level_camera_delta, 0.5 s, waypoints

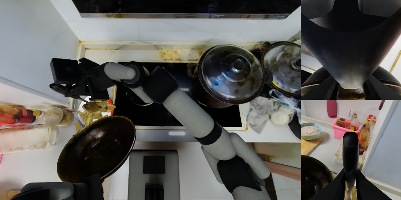R -214 330 109, -92 31 -25, -30 -14 94, 14. L -157 435 -166, 9 96 -28, -92 -2 -38, 31. Camera 763, 0 97 25, 100 0 0

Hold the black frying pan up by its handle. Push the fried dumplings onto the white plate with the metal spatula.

R499496508497503501486 L500500500500500500470
